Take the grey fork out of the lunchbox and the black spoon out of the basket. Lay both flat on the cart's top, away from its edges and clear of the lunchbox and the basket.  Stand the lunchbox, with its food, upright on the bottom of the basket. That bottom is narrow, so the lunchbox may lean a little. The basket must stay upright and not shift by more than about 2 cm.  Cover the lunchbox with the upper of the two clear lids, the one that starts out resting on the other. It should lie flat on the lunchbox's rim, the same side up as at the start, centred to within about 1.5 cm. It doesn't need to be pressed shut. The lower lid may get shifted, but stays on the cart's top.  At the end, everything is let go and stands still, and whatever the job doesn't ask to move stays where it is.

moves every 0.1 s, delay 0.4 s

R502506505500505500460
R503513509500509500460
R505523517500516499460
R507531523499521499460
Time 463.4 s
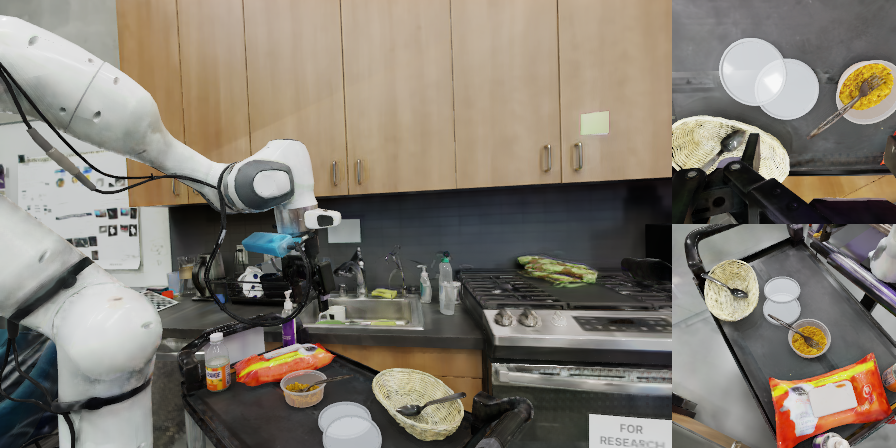C502 R485552419509599511435498576088e390462338

R508536526499524499467
R510538527499526500477
R511539526500527500488
R512538526500527500500
R513537527500527500500
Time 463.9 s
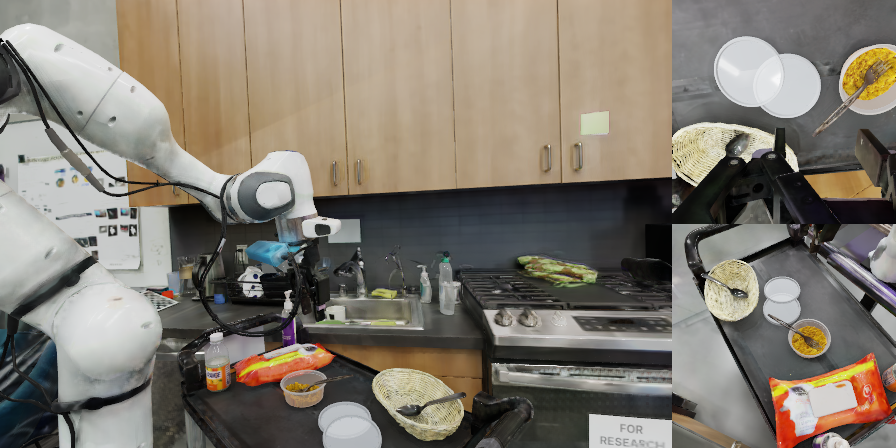C502 R486559425513599509449499586044e393459343

R513536528500527500500
R515535529500527500500
R516534528499526500500
R515525521499519500500
R514522519499517499500
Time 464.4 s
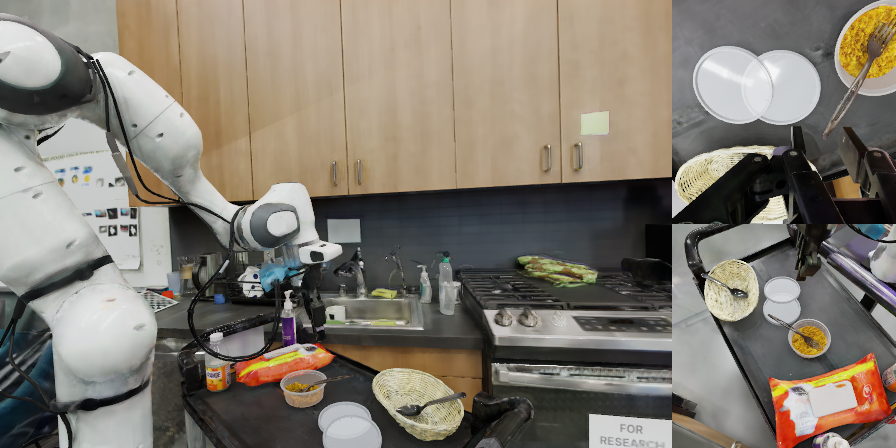C502 R489573434516599504480499598032e403454358

R514519517499515499500
R513517516499514499500
R511515515499512499500
R510510511500509499500
R509508510500507499500
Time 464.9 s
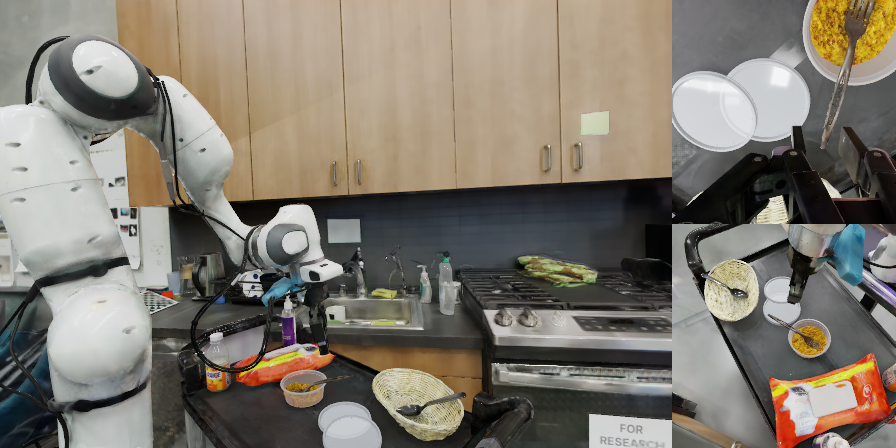C502 R491583441516599500506500600032e414453371

R509506508500507499500
R509506508499507498500
R508507508499507498500
R508507508499506499500
R508508508500506499500
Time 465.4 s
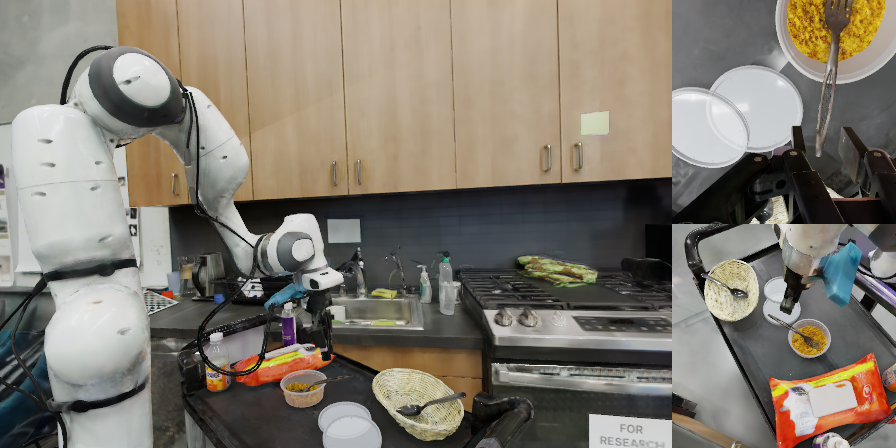C502 R492588445516599498517500599032e420454376

R508505506500505499500
R508503505500503499500
R507501503
R506499503
R506499502
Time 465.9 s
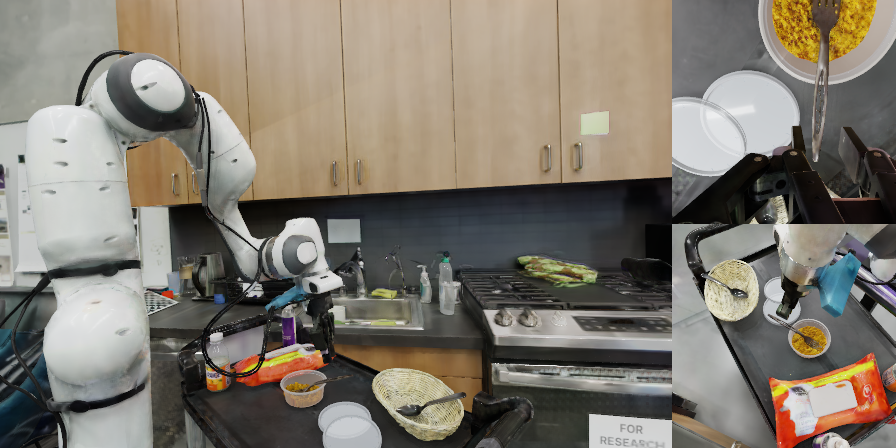C502 R493591447516599496524500597032e423454378

R505499502
R505499501
R503500501
hold
hold
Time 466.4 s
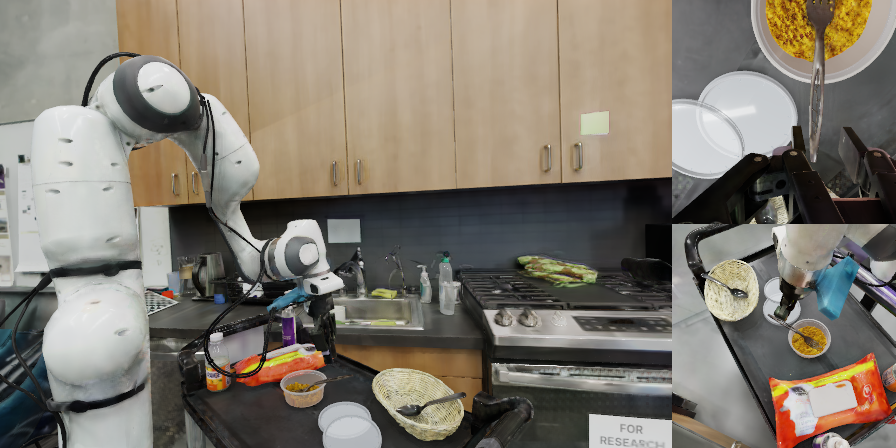C502 R494591448517598496525500597032e425455379

hold
hold
hold
R500508499
R501517499
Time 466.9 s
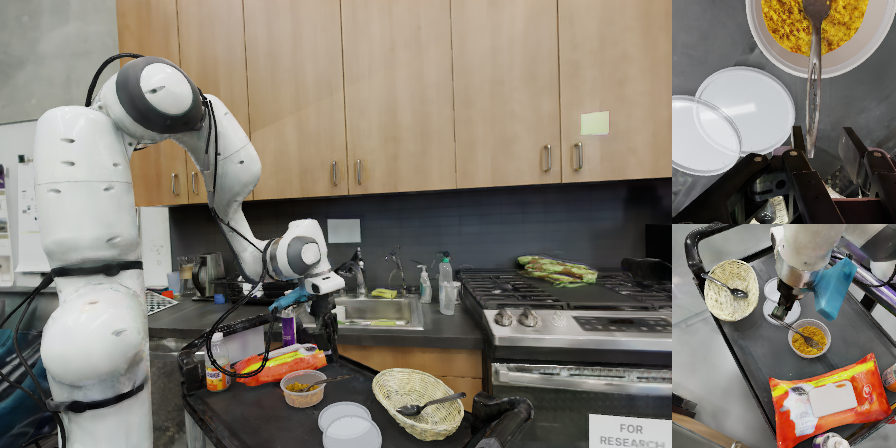C502 R495591448517598496525500597032e426455380

R501524499
R501527500
R501525500
R501518500
R502514500
R503510500
R503509500
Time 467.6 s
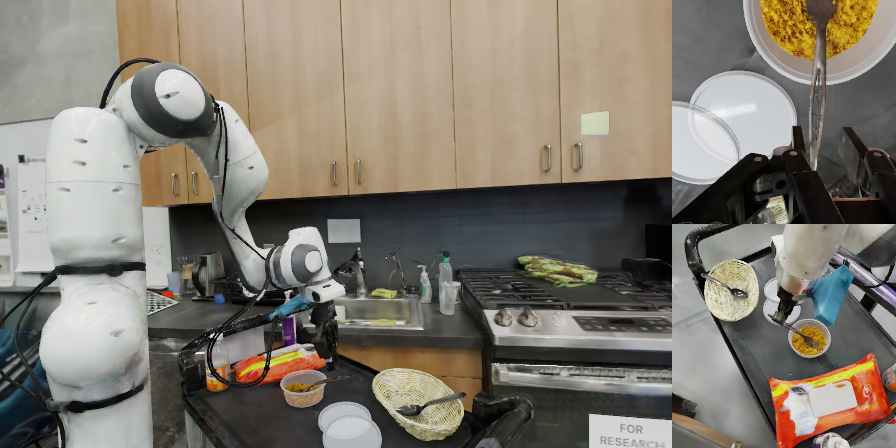C502 R495598448517598495525500597032e430456382

R503509499
R504510499
R504511499
R503508499
R503505500
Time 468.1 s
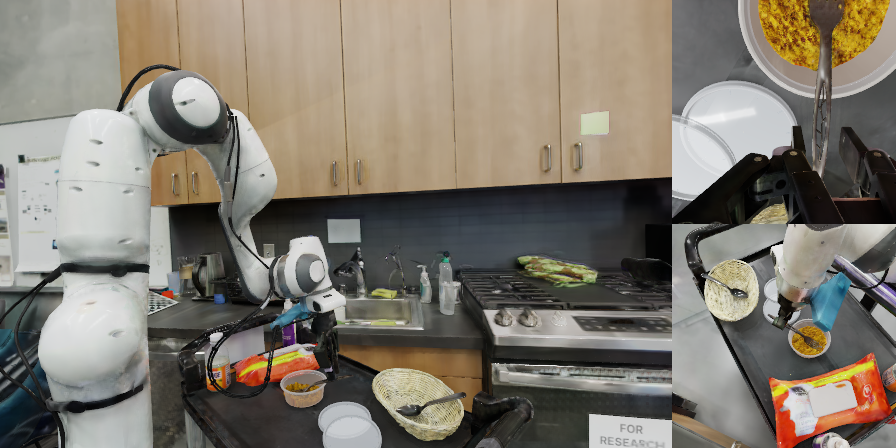C502 R495602448517598495525500597032e435458384

R502502500
R502501500
R502500499
R502501499500501500468
R501501499500501500468
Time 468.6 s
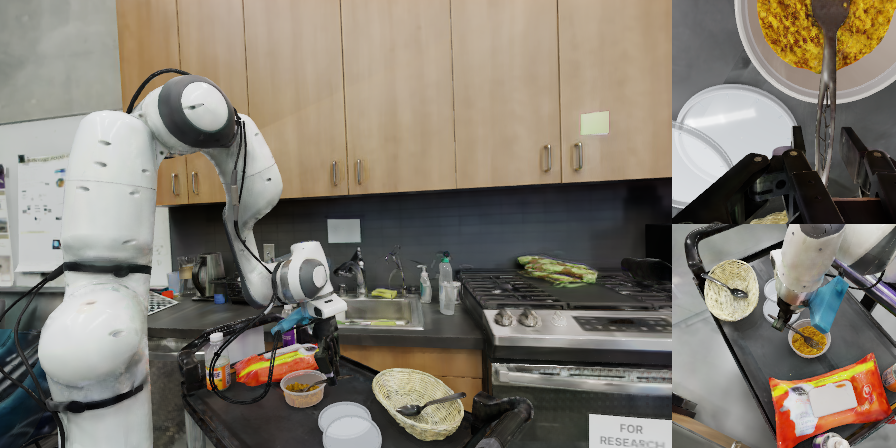C502 R495605448517598495525500597032e437459385

R500501500500500500471
R499500501500500500481
R498500502500500500488
R498500501500500500488
R499500501500500500488
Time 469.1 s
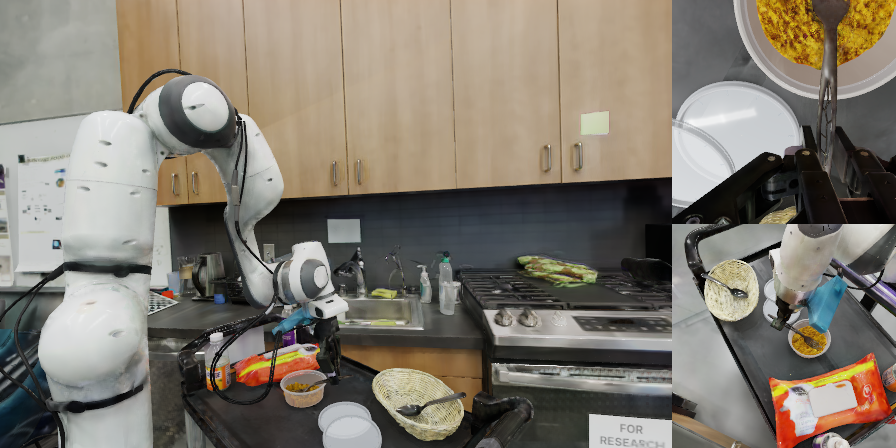C502 R496605447517598495526500597012e437459385

hold
hold
hold
hold
hold
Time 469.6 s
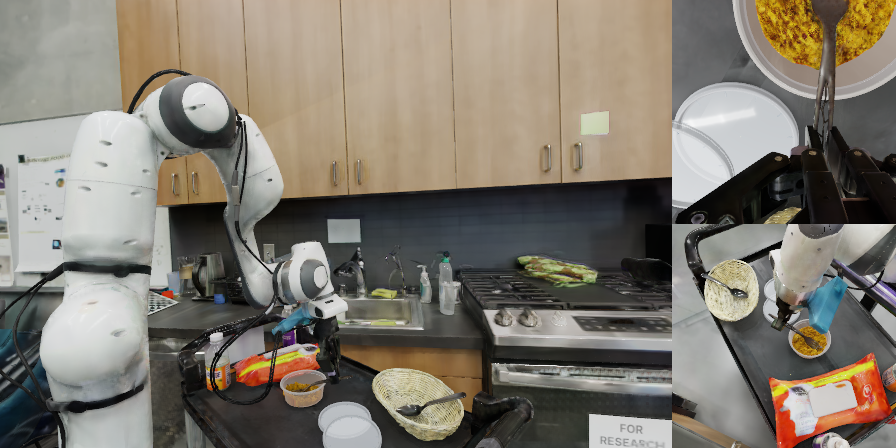C502 R496605448517598495526500597011e437459385

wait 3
R508494498
R516488495
R521473493
R522459491
R520454482499495504490
R516453475499492507490
R507469463499490508490
R500484456499490509490
R493498451499490509490
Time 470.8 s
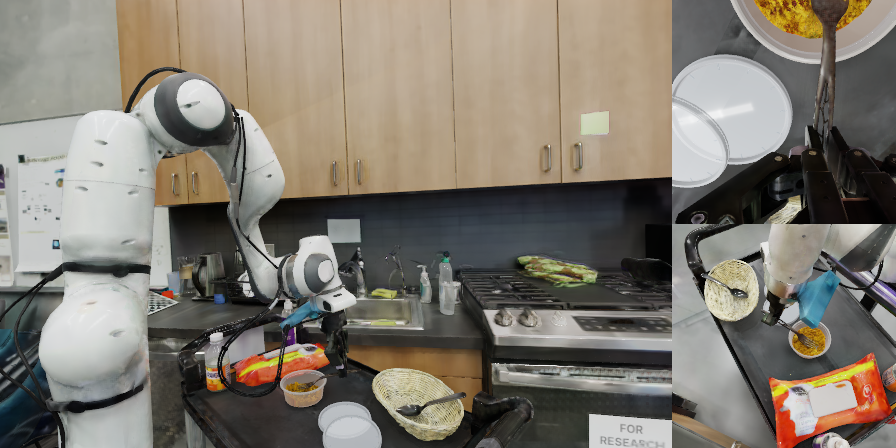C502 R503598447517598497526499597011e435458383

R488505448500490510490
R487507448500491510490
R488506448500491509490
R491505450501490509490
R493505451501490509490
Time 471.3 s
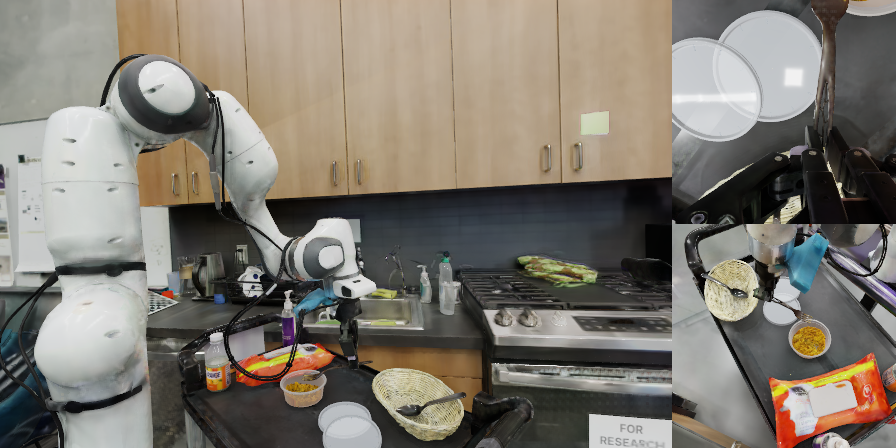C502 R507592434508600497516501599011e430455378

R497505453501490509490
R500506454502491509490
R504508457502491510490
R508511459502491510490
R512513462502491510490
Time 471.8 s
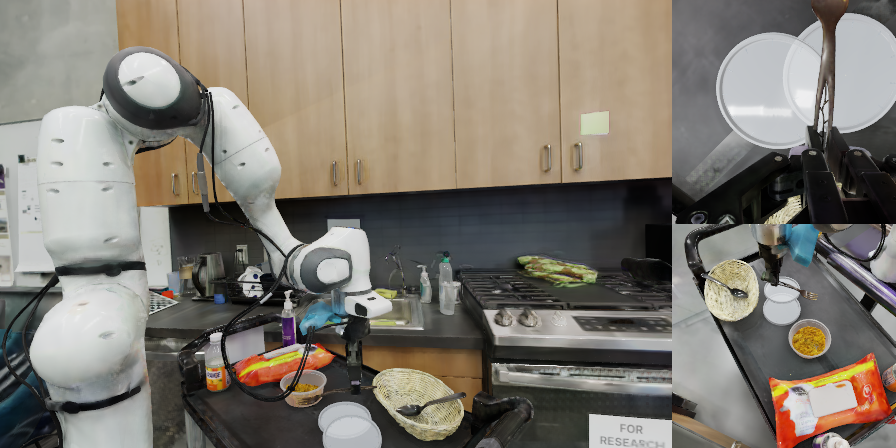C502 R507597416499600497505503600011e431455375

R517514466502491511490
R520515467502491511490
R520515470503491510490
R515511479503493508490
R510514487503495507490
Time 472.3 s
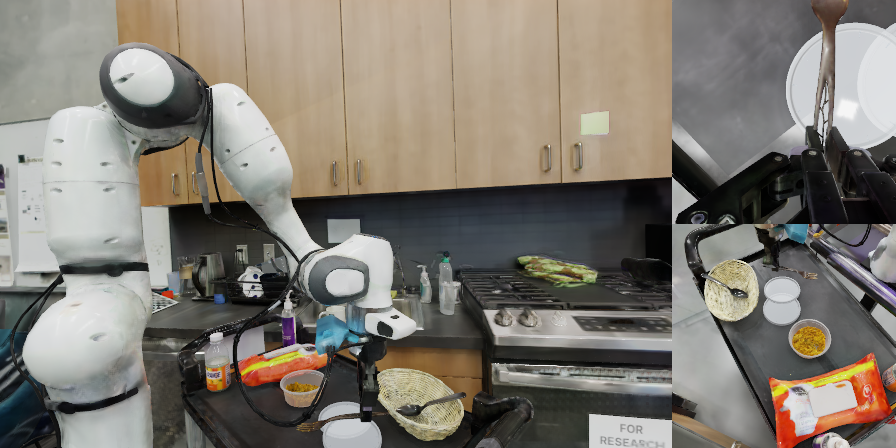C502 R511601400490599496494503600011e436456374

R506515493503496506490
R504516495503497506490
R503513496503497505490
R502512498503498504490
R501510500503499503490
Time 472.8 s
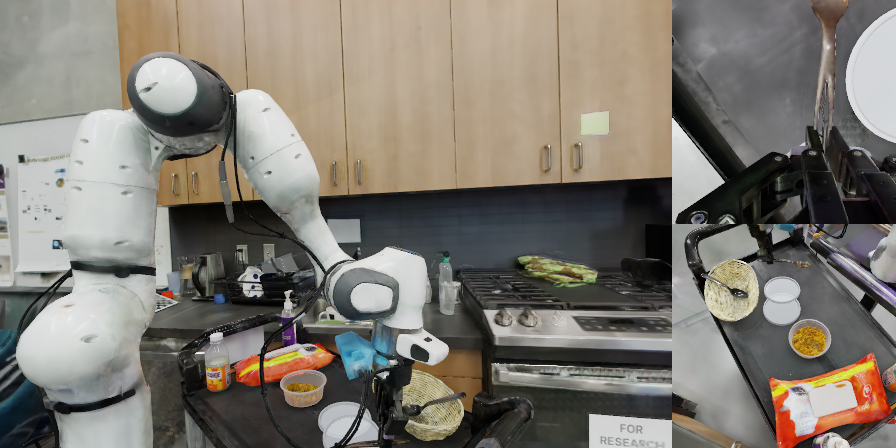C502 R517606390484599495487503599011e445460375

R501509501503499502490
R501506502503499502490
R501506502504499501490
R501507502504499501490
R501508502504500500490
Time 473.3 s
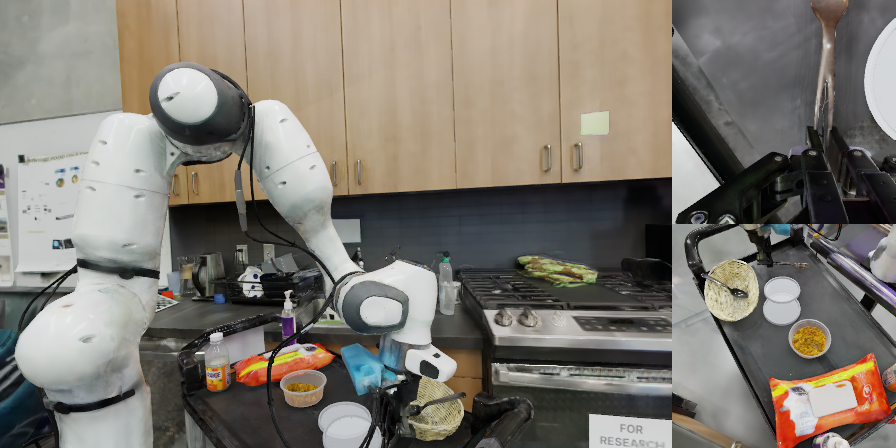C502 R518612389480598494485503599011e451462376

R501506502504500500490
R501503502503500500490
R501501502503499501520
R501499502503499501520
R501499502503499501520
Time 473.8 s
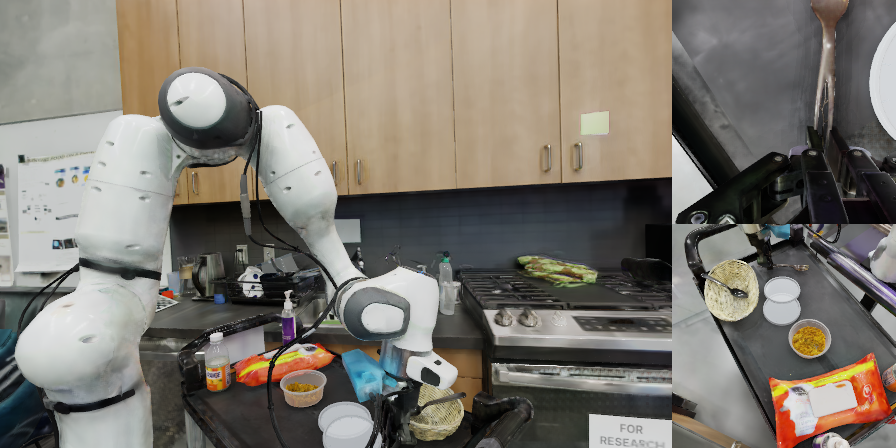C502 R518614389480598494485503599011e453463376

R500499502503500501511
R500499502503500501500
hold
hold
R499500502
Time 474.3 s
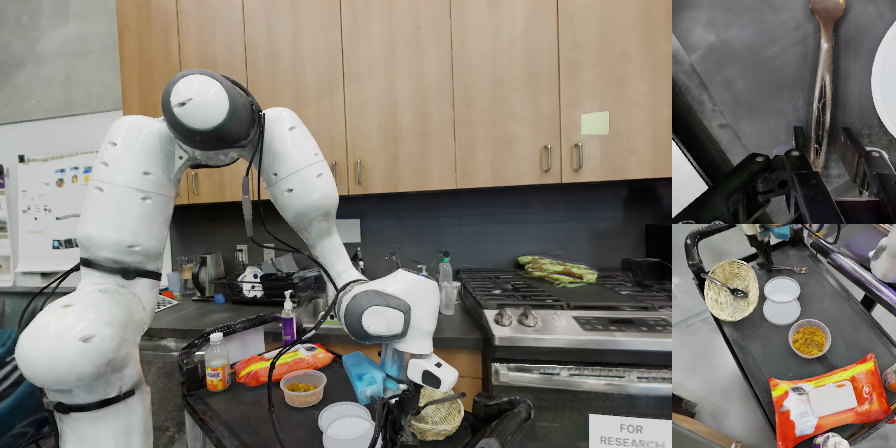C502 R518615389480598495484502599032e453464377

R498500501
hold
hold
hold
hold
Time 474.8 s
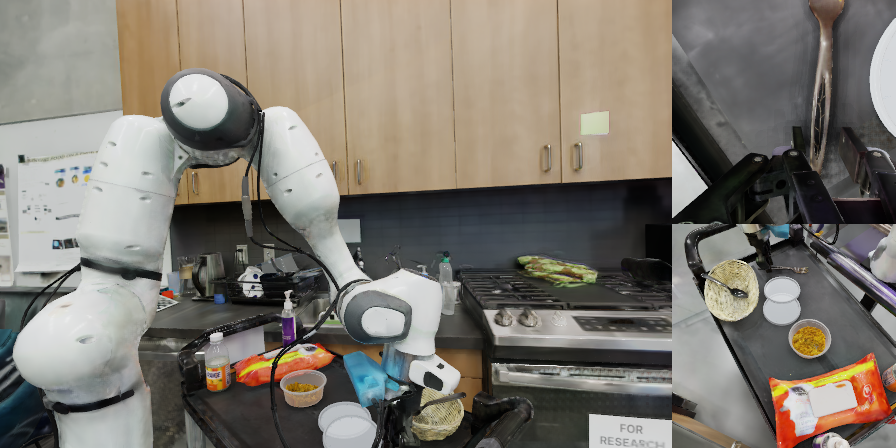C502 R518615389480598497484500599032e454464376

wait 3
R503487501
R506474502
R510455508500503496500
R513440514500506491500
R514441520500508488500
R512448525499510487500
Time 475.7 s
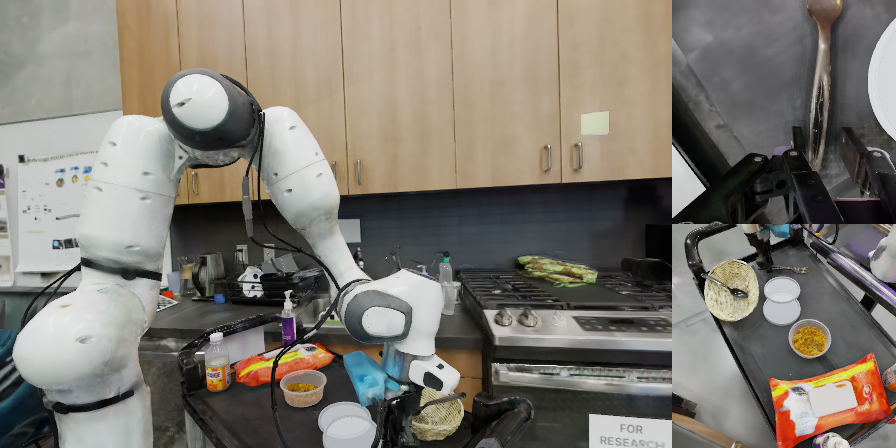C502 R519614390479598497484500599032e452463376

R513465529499510488500
R514480530498510489500
R520493530497509489500
R526499531497509488500
R531502532497509487500
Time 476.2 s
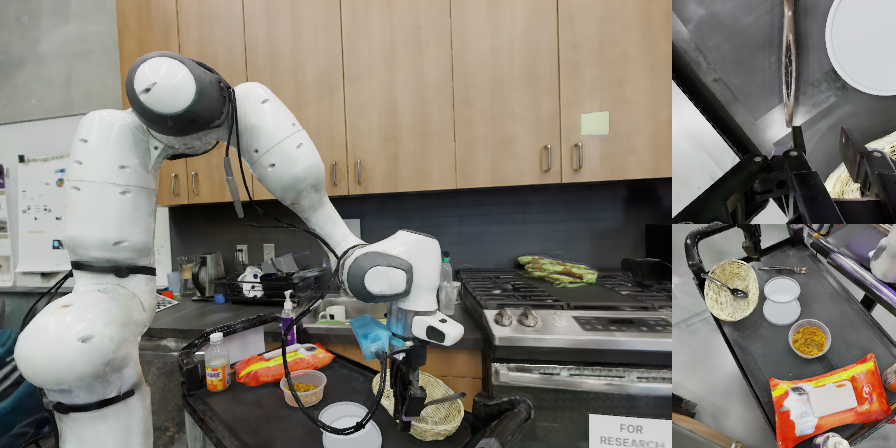C502 R527595397490600500492499600032e443459374

R533503532498509487500
R526504523498506491500
R525504522498506491500
R524502520498506492500
R524501520498505491500
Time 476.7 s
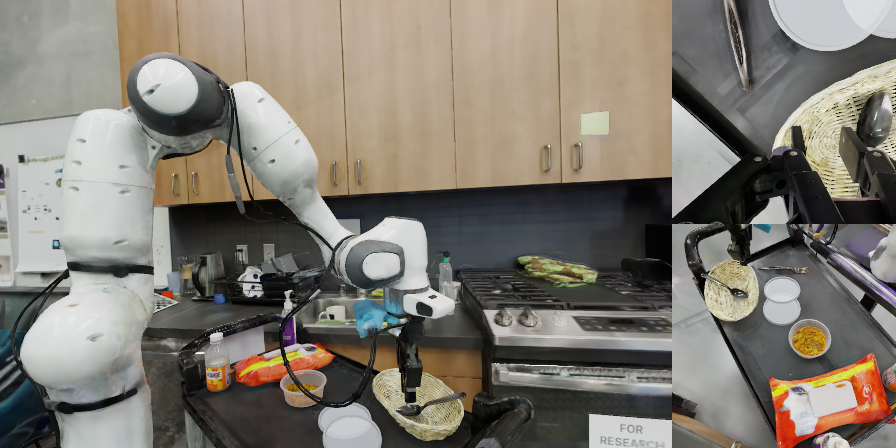C502 R534592409502600500503500600032e442459376

R519502516499504493500
R517502514499503493500
R515502512499503494500
R514501511498503494500
R513501511498503494500
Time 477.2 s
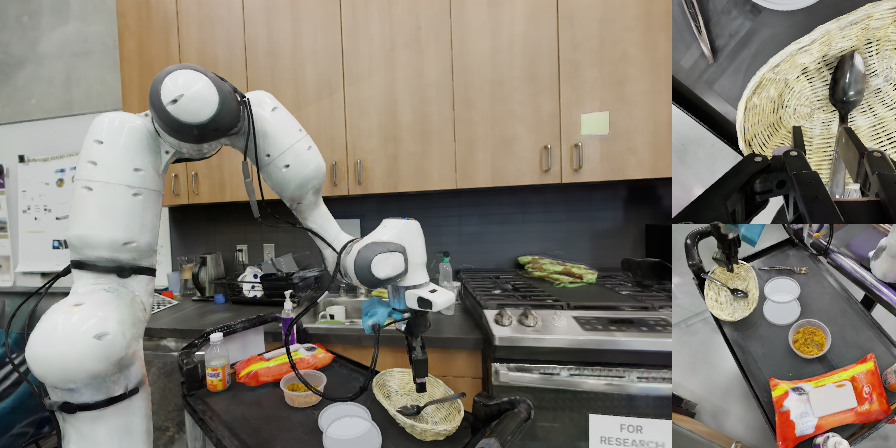C502 R541592416509600499509500600032e446460379

R513501511498503494500
R513501510499502494500
R513501509499502494500
R511501507499502495500
R509501505498502496500
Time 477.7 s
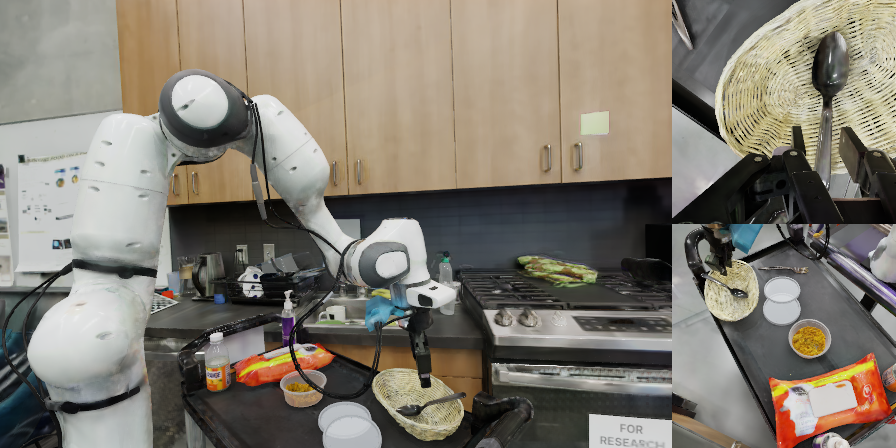C502 R544592419512599499512500599032e448462381

R507501504498501496500
R506502503498501496500
R505502502499500497500
R504502502499500497500
R504501502499500497500
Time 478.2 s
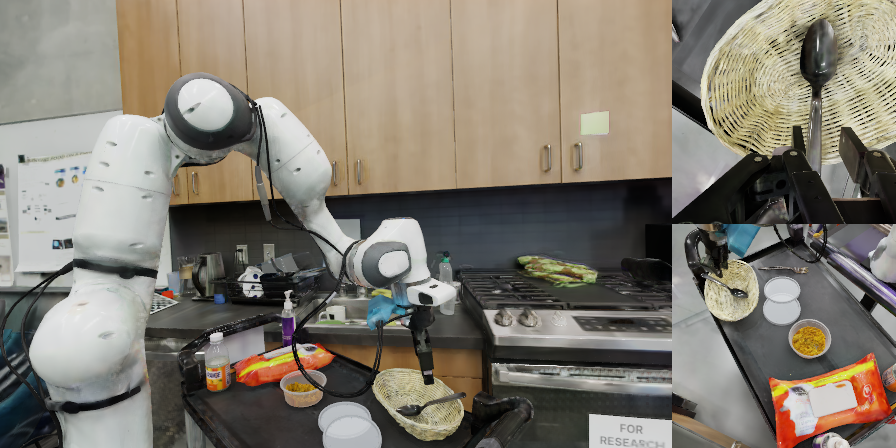C502 R546592421514599499514499599032e449462382

R502501502
hold
hold
hold
hold
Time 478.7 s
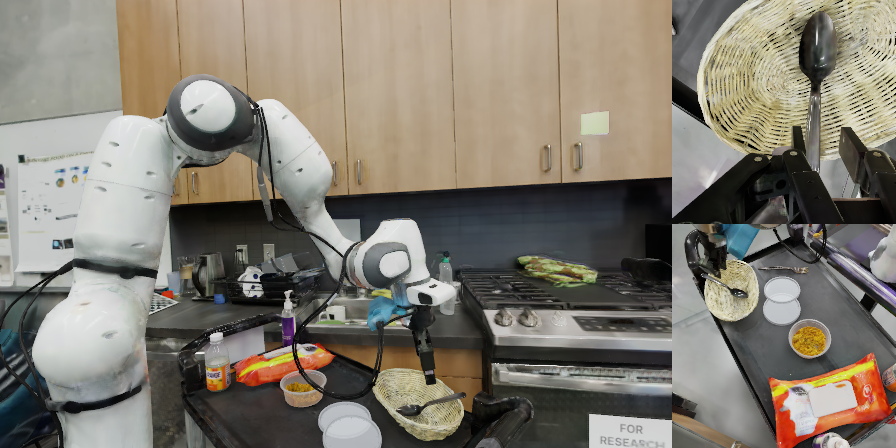C502 R547592422517599497514500599032e449463382

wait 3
R501509499
R502519499
R504526499
R504528499
R504526499
R504518500
R505513500
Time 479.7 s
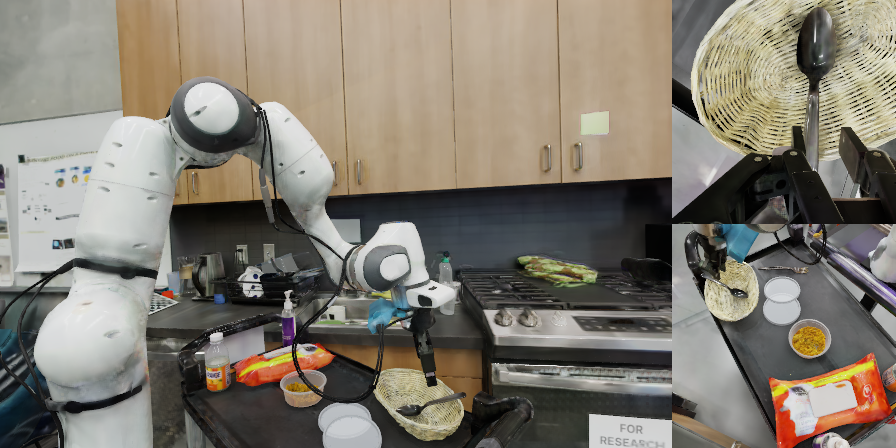C502 R548595422518598497514500599032e451464383

R506510500
R506508500
R506509501
R506510501
R506510501
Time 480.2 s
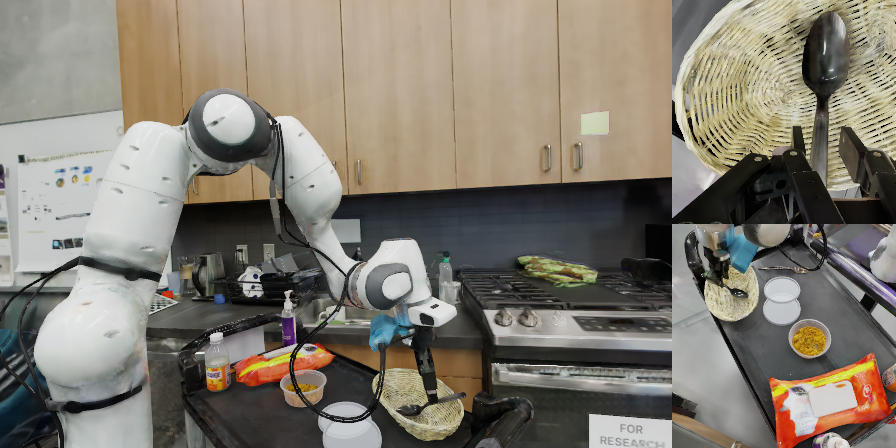C502 R548603421517598498514500599032e455467385

R506508500
R505505500
R505503500
R504501501
R504500501
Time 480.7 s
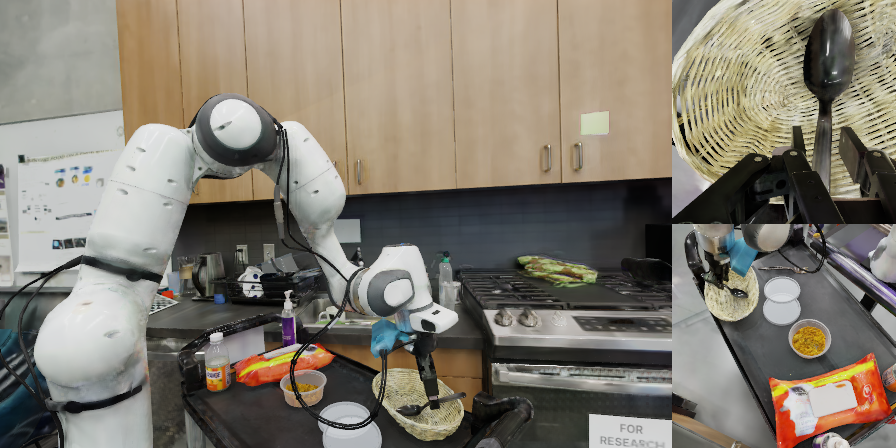C502 R549606421517598498514500599032e457468386

R503500501500501500468
R503501500500501500468
R502501500500501500471
R501501500500500500481
R500501500500500500488
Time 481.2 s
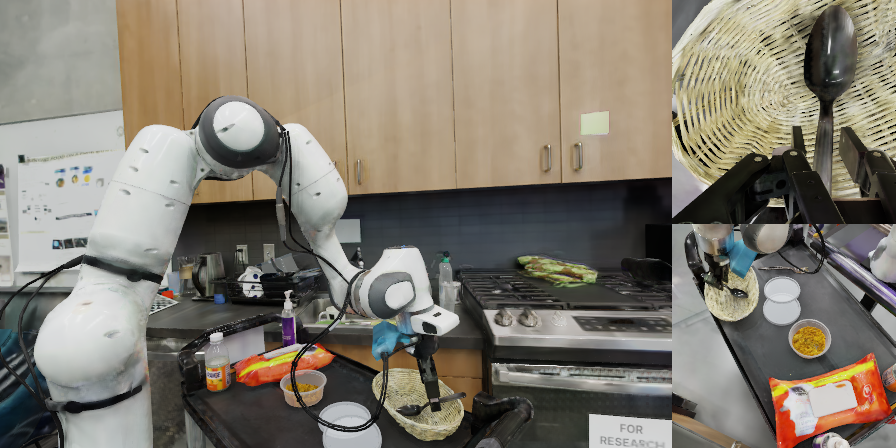C502 R550607422518598498514500599029e458469387

R499501499500500501488
R499501499500500501488
hold
hold
hold
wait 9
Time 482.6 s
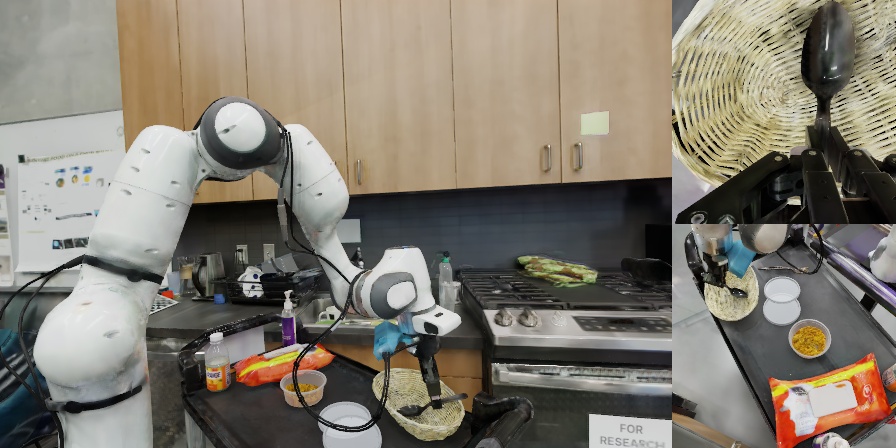C502 R550607421518598497515500599012e458469387

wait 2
R496487502
R493473504
R489463513501502501490
R486454522502504502490
R483453531503506503490
R481457536503508504490
R479464538503510505490
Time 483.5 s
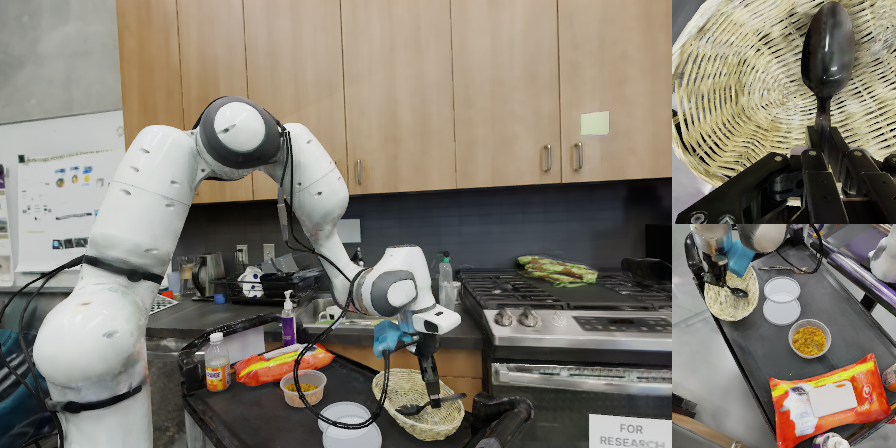C502 R549605422516599497515501599012e457468386

R478471539503510505490
R475478538503511505490
R473484537503511505490
R470490534503511505490
R469494532502511505490
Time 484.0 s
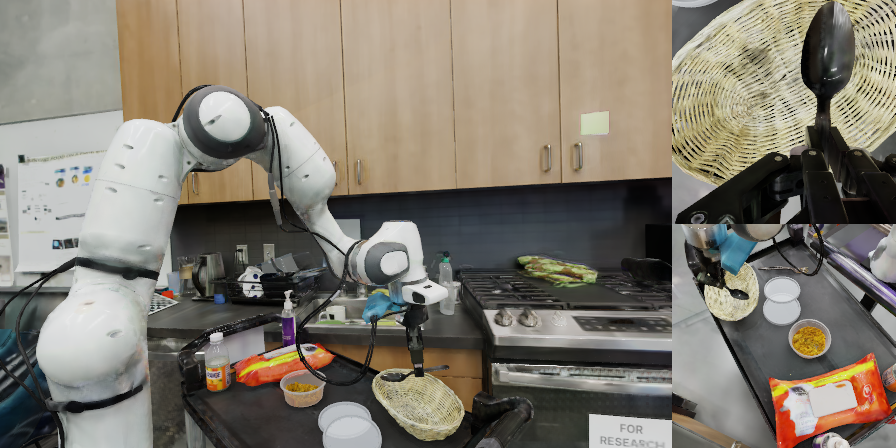C502 R542593435508600499521499598012e451465386

R468497530502511504490
R467499530502511504490
R467501530503511504490
R466504529503511505490
R465506528502511505490
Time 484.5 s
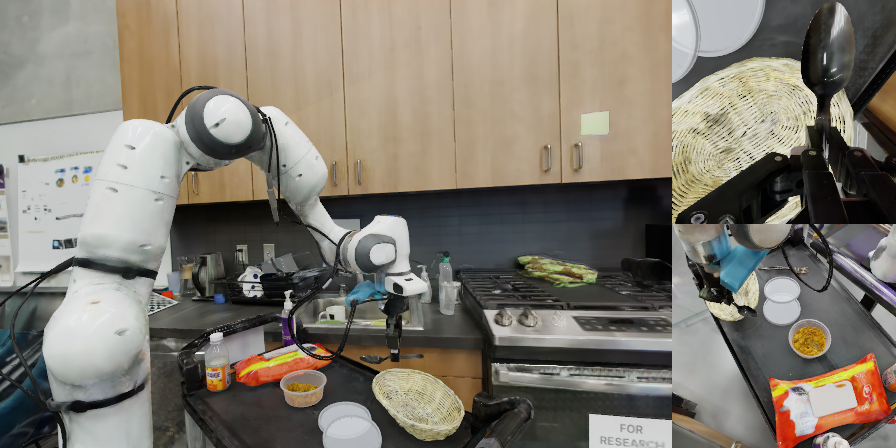C502 R530592448499600501530499595012e449464389

R465506527502511505490
R465508526502511505490
R466509526502511505490
R470518516502511505490
R475524508502511504490
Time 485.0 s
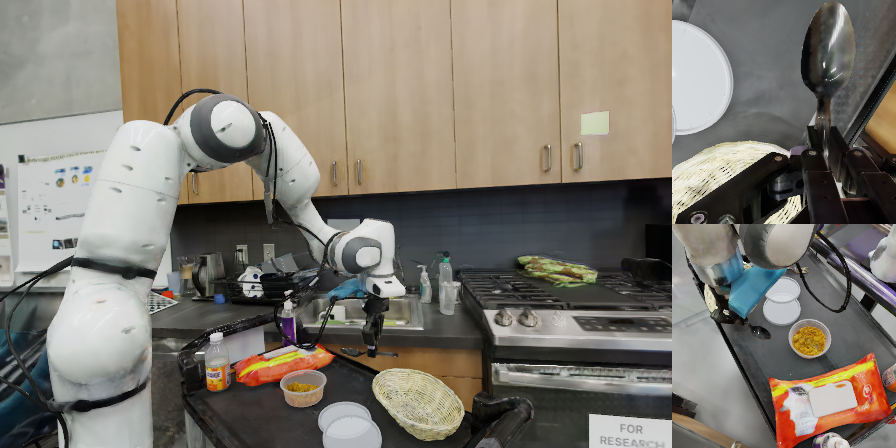C502 R517594460491599505540499592012e448465392

R485521502501510502490
R493522498501508500490
R498521498501507499490
R500520499502507498490
R501517499502506498490
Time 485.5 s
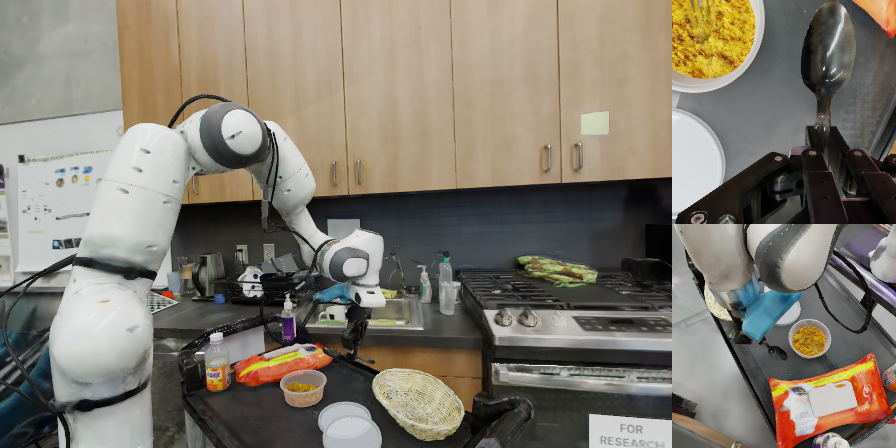C502 R505602466482598508547501588012e449466395

R502514500501504497490
R503511500501503497490
R504509501501503497490
R504506501501503496490
R505505501501502496490
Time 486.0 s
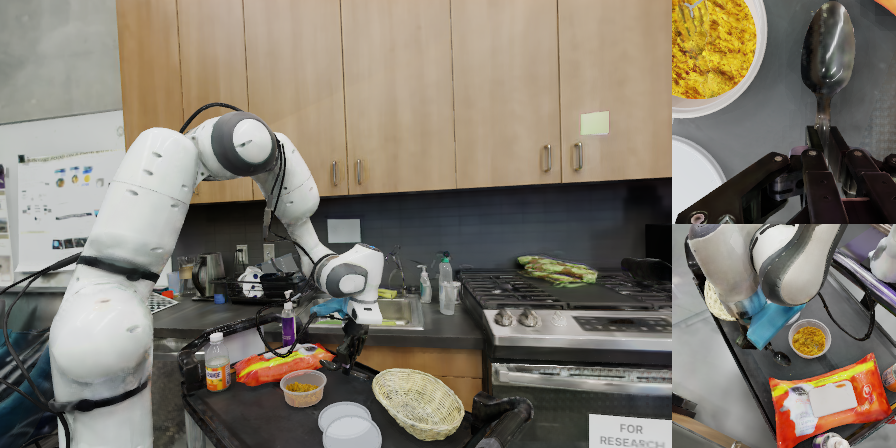C502 R503610465479597509551503586012e452469397

R505505501501502496490
R505506501501502496490
R505504501501502496490
R505502501502502496490
R505499501502502497520
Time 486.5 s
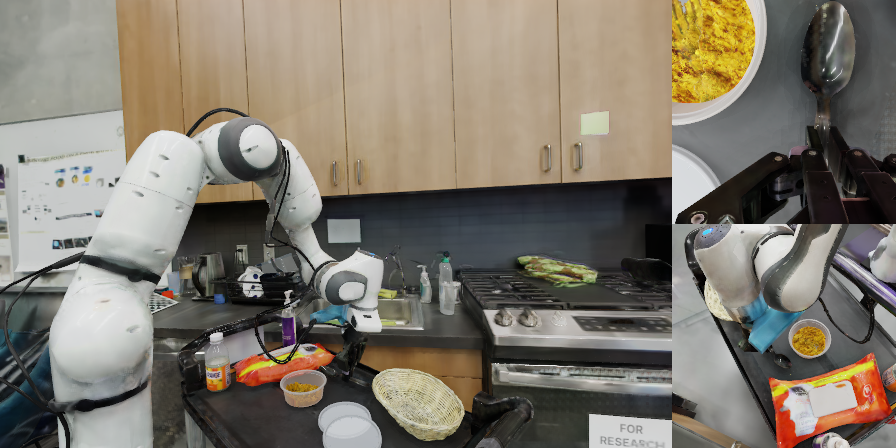C502 R503613465479597509552503585012e453471398

R505498501502502497520
R505497501501502497520
R505497501501502496511
R504497500501501497500
R502498499
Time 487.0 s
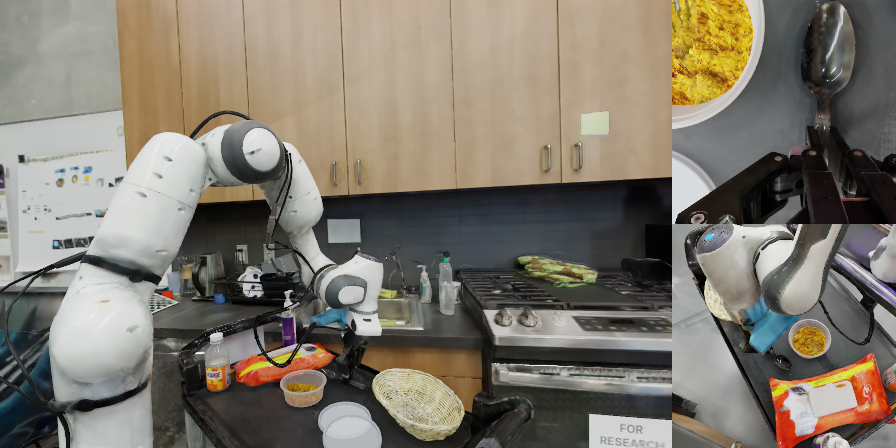C502 R503615465479597510552503585021e454472399

R500498498
R499498498
R499497498
R499497498
R499497499
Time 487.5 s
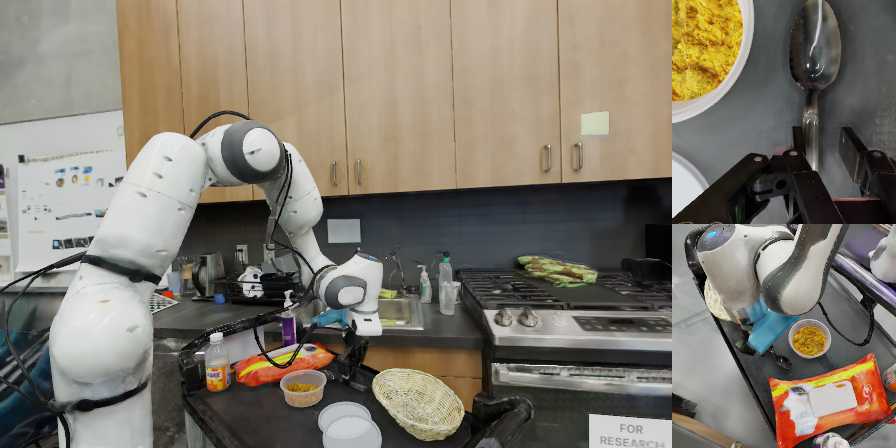C502 R504615466482598511553500585032e454471399

R499498499
hold
hold
hold
hold
